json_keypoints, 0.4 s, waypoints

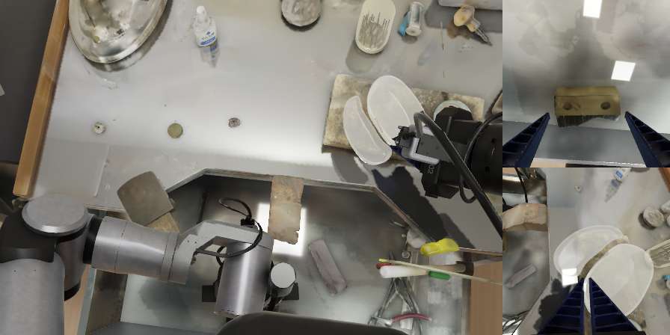R 410 -153 81, 26 64 -72, 96 -11 25, 9. L 165 43 -182, -6 -1 -100, 14 -99 0, 102. Camera 154 12 861, 24 6 -97, 12 -99 -3
{"right": {"points": [378.3, -229.3, 168.2, 396.1, -151.3, 77.7, 423.6, -154.4, 84.9]}, "left": {"points": [172.7, 44.9, -62.1, 174.0, -17.1, -181.6, 156.7, 103.8, -182.2]}}

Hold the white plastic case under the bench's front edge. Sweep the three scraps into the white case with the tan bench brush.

{"right": {"points": [378.2, -229.4, 168.1, 400.2, -151.8, 78.6, 419.4, -154.0, 83.7]}, "left": {"points": [173.9, 45.1, -97.3, 174.9, -17.7, -216.7, 156.3, 104.3, -217.2]}}
